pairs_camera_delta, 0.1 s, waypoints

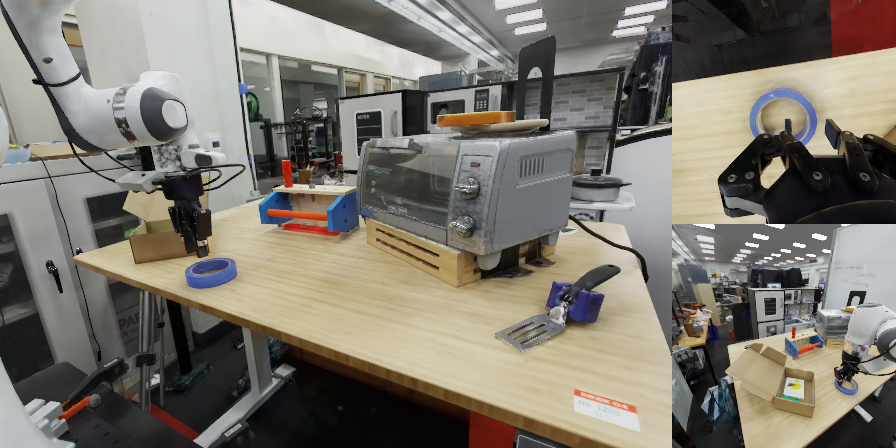R -296 56 743, 8 96 26, -74 -11 67, 44. Camera 299, -7 -96 -28

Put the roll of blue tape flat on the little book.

position x=+2 y=+4 z=+11 rotation rx=+1.3 ry=-1.8 rz=+0.1
